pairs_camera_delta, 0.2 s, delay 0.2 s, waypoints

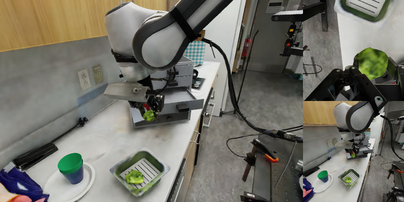R -6 51 571, 22 77 60, -88 -11 46, 51. Camera 545, -3 -88 -47

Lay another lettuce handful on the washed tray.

position x=+32 y=-74 z=+45 rotation rx=+1.7 ry=-8.7 rz=-8.7 grip=-1
